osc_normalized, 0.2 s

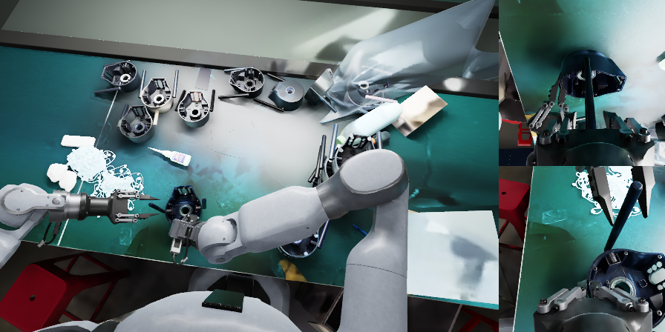R 243 213 46, 13 59 -80, 99 -9 10, 6. L 283 261 143, 21 -77 -60, 97 24 3, 42. Camera 187 -30 867, 34 4 -94, 13 -99 0

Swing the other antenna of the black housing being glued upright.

[-0.001, -0.004, -0.006, -0.002, 0.000, 0.000, 0.34, -0.016, 0.066, 0.043, 0.027, 0.030, -0.076, -0.33]
